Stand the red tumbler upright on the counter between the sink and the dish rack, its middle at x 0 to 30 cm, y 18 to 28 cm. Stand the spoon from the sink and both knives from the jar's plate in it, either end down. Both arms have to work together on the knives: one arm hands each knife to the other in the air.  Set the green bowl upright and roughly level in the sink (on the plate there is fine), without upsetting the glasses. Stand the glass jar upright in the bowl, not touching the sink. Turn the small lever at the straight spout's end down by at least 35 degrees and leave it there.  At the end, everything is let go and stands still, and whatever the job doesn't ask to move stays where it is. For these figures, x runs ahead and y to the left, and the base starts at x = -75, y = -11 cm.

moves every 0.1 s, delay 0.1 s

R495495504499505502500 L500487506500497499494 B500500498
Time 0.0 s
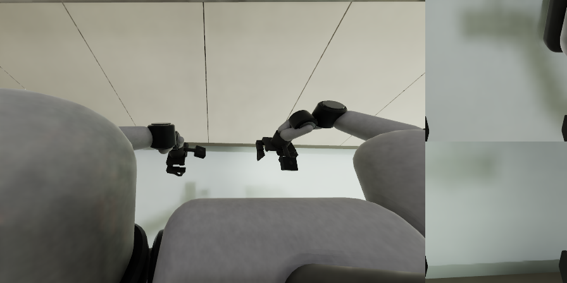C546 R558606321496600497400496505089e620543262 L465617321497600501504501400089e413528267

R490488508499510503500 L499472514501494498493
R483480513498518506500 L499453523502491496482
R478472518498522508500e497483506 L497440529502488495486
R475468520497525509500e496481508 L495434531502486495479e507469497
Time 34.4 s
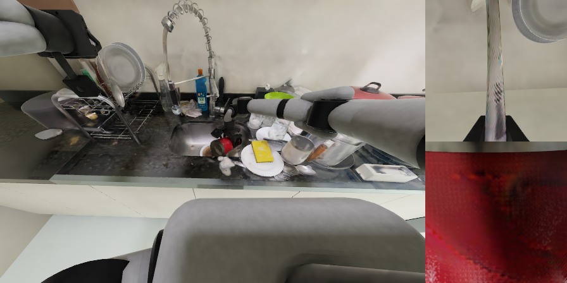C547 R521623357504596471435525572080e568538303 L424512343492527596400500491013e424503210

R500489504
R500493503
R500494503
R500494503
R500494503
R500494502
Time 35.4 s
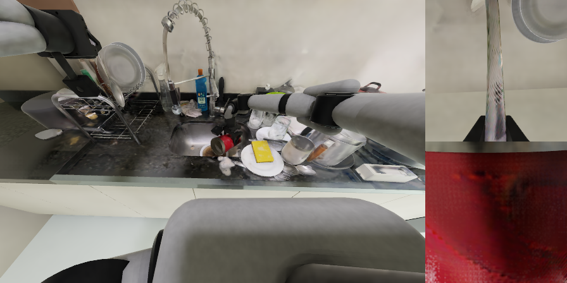C547 R522620358504596472435524572080e568535302 L424512343492527596400500491013e424503210

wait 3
R495492497500503504490
R491485495500507509490
R485473492500512515490
R481465490500516520490
R478460490501518523490
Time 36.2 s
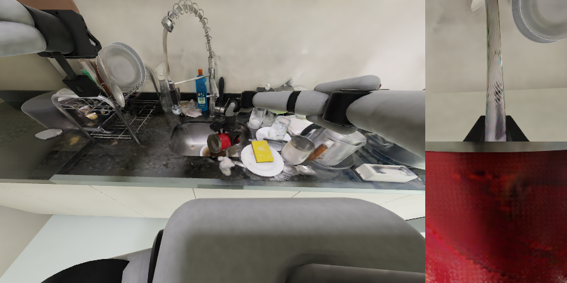C547 R516613354486594470442516580080e574532300 L424512343492527596400500491013e424503210

R478459490501519524490
R473465489500519524490
R466471489500519524490
R455481488499519524490
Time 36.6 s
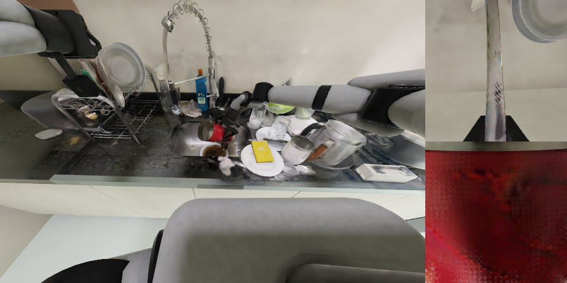C547 R504597349448583481463498593080e587529294 L424512343492527596400500491013e424503210

R447490484498518524490
R442493486498518525490
R439492486498518525490
R436492486498518526490
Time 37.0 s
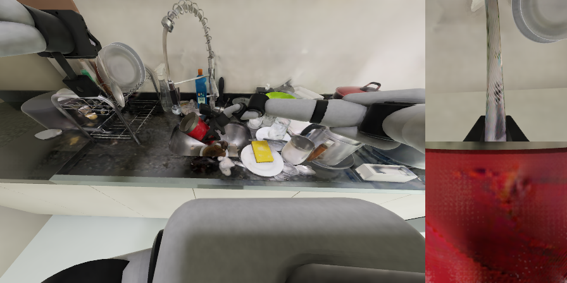C547 R483592345421561498491491599080e589538293 L424512343492527596400500491013e424503210

R434491483498517526490e481561504
R434490483499517527490e472567501
R434490483499517527490
R431493484499514523490
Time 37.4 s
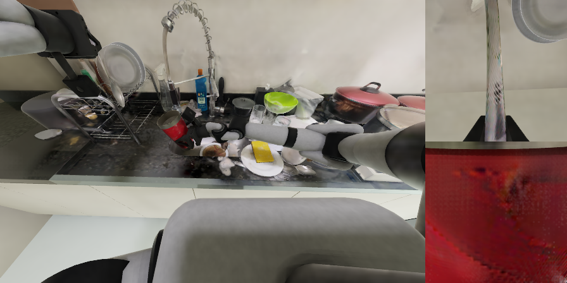C547 R459589340407531521520493598080e581559294 L424512343492527596400500491013e424503210

R427494486499511519490
R427497490499506512490
R428498494499502507490e431527493
R448501497501500504490e449519491
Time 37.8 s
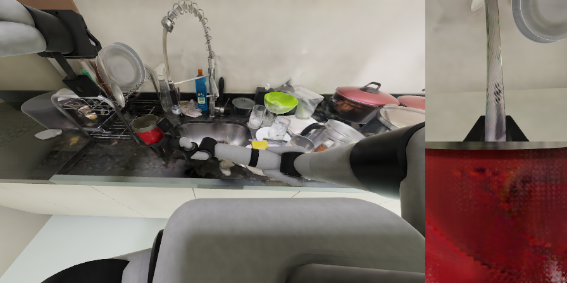C547 R432592337407514533534499594080e559577293 L424512343492527596400500491013e424503210

R467505496500500504490
R486511496
R495513498
R497503497
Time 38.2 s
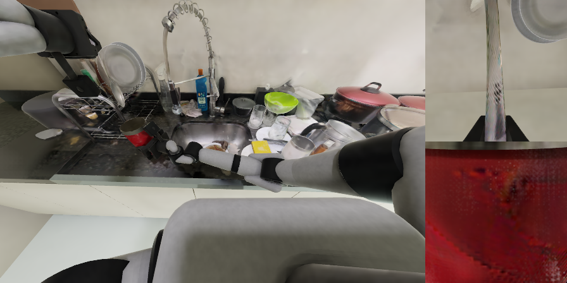C547 R422596337407512535535500594080e547581291 L424512343492527596400500491013e424503210

R497500497
R498499497500499501514
R498499497500499501511
R498499498499500500510
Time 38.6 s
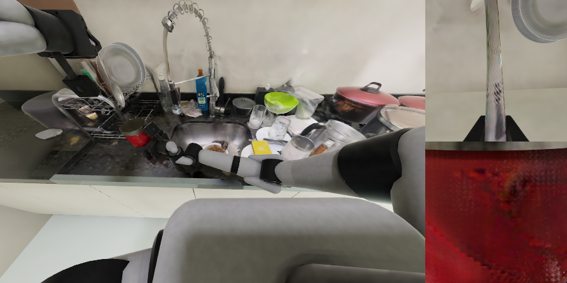C547 R421596336407510534534500594083e546582290 L424512343492527596400500491013e424503210

R499500499
Re499503497
hold
hold
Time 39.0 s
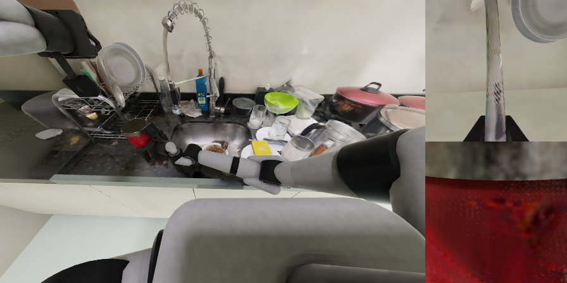C547 R421596336406511534534500594089e546582290 L424512343492527596400500491013e424503210

R501497502
R501497502
R513493497
R525490491
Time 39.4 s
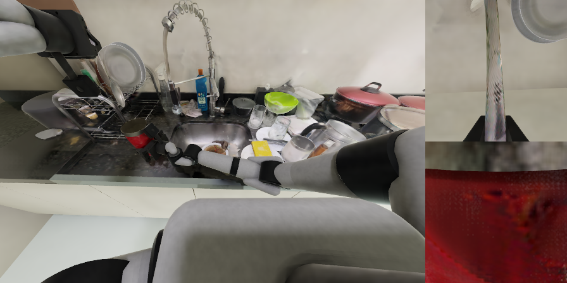C547 R421596335406511533534501594089e548583289 L424512343492527596400500491013e424503210

R538489489
R544491488
R539493489e538505488
R532495493e530507486
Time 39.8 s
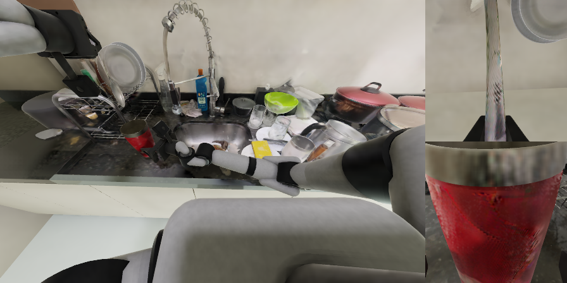C547 R434589330406510533533501594089e560583288 L424512343492527596400500491013e424503210

R518499497
R507503499
R501503501
hold
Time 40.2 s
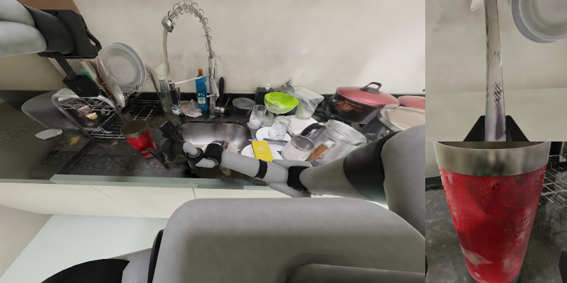C547 R440588328406510533534501594089e567584286 L424512343492527596400500491013e424503210

R501502501
R501502501
hold
hold
hold
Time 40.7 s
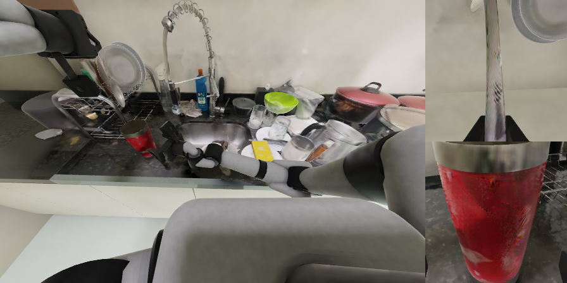C547 R440588328406511533534501594089e568584286 L424512343492527596400500491013e424503210

hold
R512495503499498495500 L497511503499500500490
R523491505498496490500 L495524506498500500490
R542480511498493483500 L494537508496501500490
R554475514497491478500 L494545509495502499490
R563473517497491475500e542439514 L497546505497501499490
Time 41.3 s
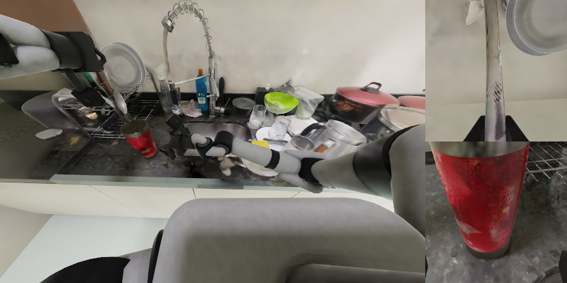C547 R452586331408529525527501596089e576575289 L421522345491529595400500491013e424503212

R564475515497490474500e536436509 L501546501
R563476512497490475500 L504546498
R564475512499492476500 L503546497
R565475512501493478493 L501546496
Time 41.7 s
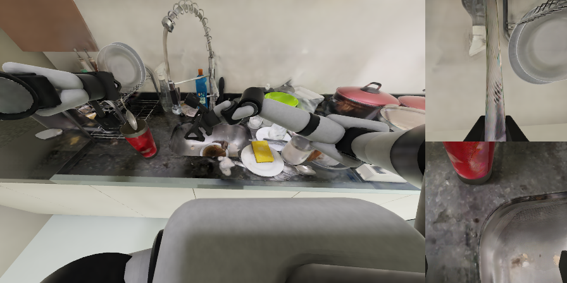C547 R477578337421560511513499599089e590551292 L422540345492531595400500492013e422503215

R566476511502493480493 L502547496
R568478513505494481489 L502540497e492503513
R569478513506495482493 L504535498e492503513
R568479511507495483488 L500528496
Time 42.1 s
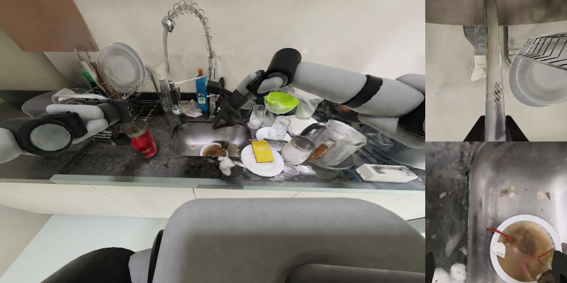C547 R504570341440580505501495600077e600528285 L423557345493531595400500493013e421504220

R568481510507495484492 L496530493
R568482509507495484488 L499514498
R569482510506496484493 L499503501
R568481509506495484488 L501499502500501501524
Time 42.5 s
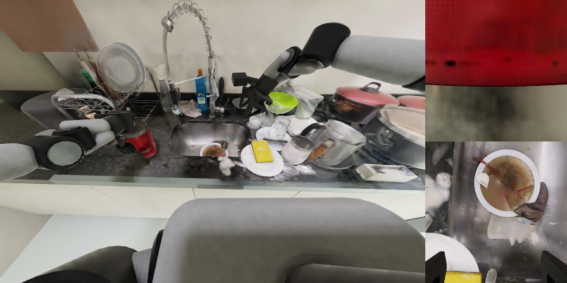C547 R530563345458591508491487599061e606515272 L422565342492532594400501491013e419504222

R568481509507495484492 L501498501500501501524
R568482509506495484488 L501499501500501501520
R568482510506495485493 L501499501
R566489517505496488492 L502491493
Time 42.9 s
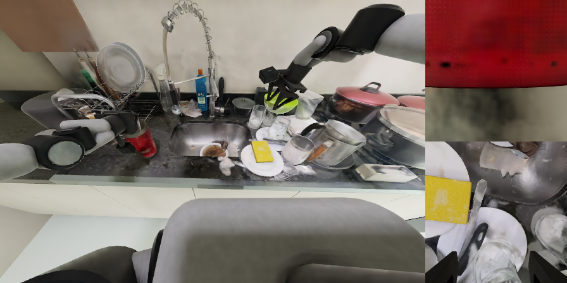C547 R558558349479597513479482596046e610509262 L422565343492532595400500492034e419505222

R564495524504498491500 L502484484
R557508530502499495500 L502471473
R550518533 L501465467
R532518528 L500469472e514510455
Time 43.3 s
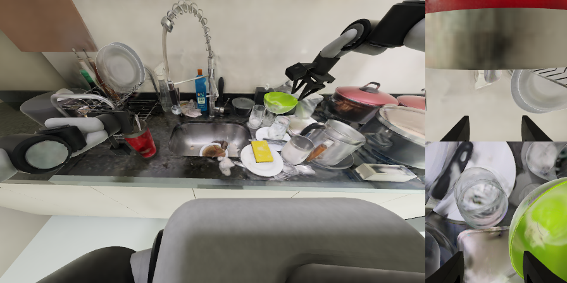C547 R584556360490598519475479594040e611510261 L423560336493534594400499493034e421507212

R519513521 L499475480e513504470
R504505510 L497496487
R499500504 L498510490497499498500
R497499500 L500501498
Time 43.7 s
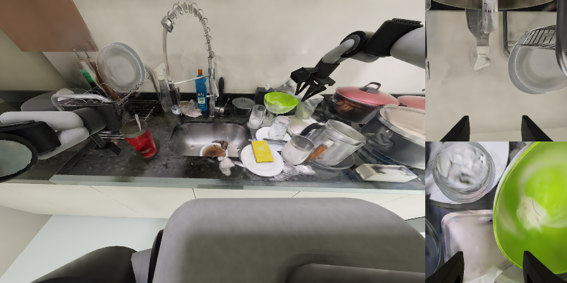C547 R592561367489598518475480595040e610515267 L423551330492531595400500492034e425510200

R498499500
R498498500
R498499500
R498499500
R499498500
R499499500
hold
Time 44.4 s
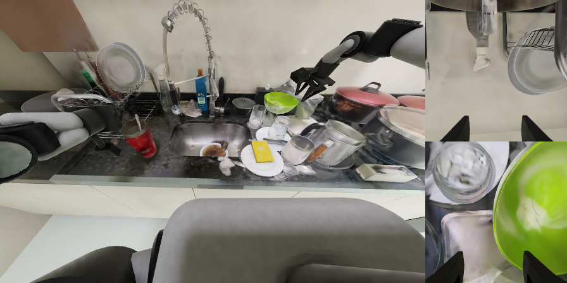C547 R592561367489598518474480594040e610515267 L423551329492531595400500492034e425510200

hold
R500498500
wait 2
R498510502 L501498501498497496500
R496522505 L502496502496494491500
R494531506 L503493505493489485500
R494536505498501500500 L504491507491486481500
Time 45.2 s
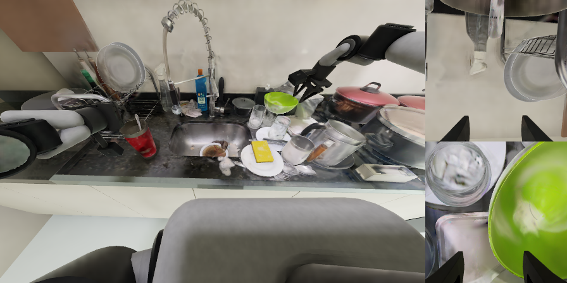C547 R591564369490598519473479594040e610517268 L424551329490536593401509486034e425510201

R496529505 L507491509488482476500
R497522505 L511492510486480472500
R500513503 L513491510485480470500
R502507501 L511492510485480470500
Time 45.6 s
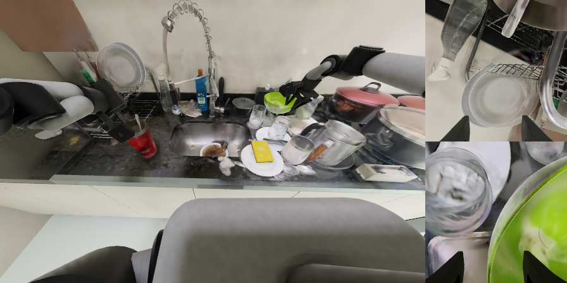C547 R588575370490598518473480594040e610521271 L426547332483556581418538457034e423506205

R502501501500501500460 L508491511485479471500
R502500501501501500460 L509491511485479470500
R502500501501501500475 L511490511485479470500
R502501500500501500495 L510490510485479470500
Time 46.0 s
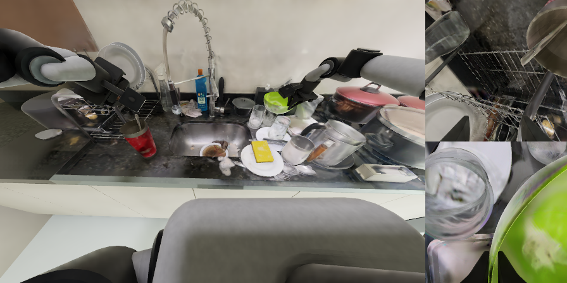C547 R588576370490598518473480594005e610521271 L430544336491577563457554428034e421502215

R502500500500501500495 L512490510485479470500
R501500500500501500495 L512491510485479470500
L520492512487479469505
L526494512488479468505
